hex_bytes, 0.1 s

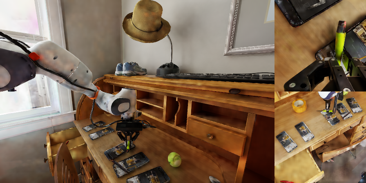R -54 443 609, 0 100 0, -100 0 -3, 14. Camera 638, 0 19 98, 100 0 0

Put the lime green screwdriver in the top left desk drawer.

8017FF7F7800800800FEE
